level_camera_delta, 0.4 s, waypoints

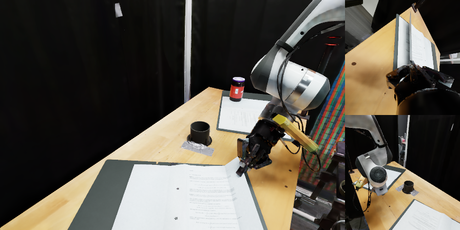R 200 417 387, -58 67 -46, -78 -61 8, 2. Camera 474, 0 50 87, 100 1 0

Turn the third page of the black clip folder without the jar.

R468443500500499485499
